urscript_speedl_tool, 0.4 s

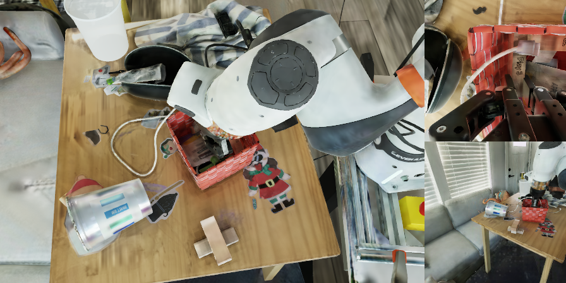R -21 578 321, -26 91 33, 39 41 -82, 15. Camera 625, 0 89 45, 100 0 0

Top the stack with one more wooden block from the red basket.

speedl(in_tool([-0.003, -0.002, -0.004, 0.00, 0.01, 0.00]), a=5)
rq_move(255)
